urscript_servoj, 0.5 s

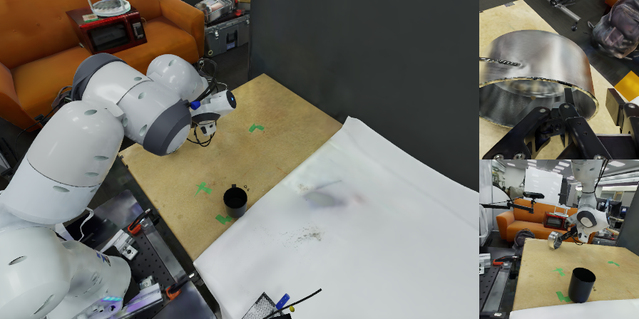R joints 1 53 27 -98 35 125 30, 469 401 69, -48 63 -61, 66 72 22, 40. Camera 224 -339 848, 38 44 -82, 76 -65 0
servoj([0.0158, 0.9221, 0.4725, -1.7069, 0.6195, 2.1752, 0.5198])
rq_move(141)

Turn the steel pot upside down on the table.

servoj([0.0040, 0.8583, 0.4482, -1.6834, 0.5594, 2.0897, 0.5030])
rq_move(120)
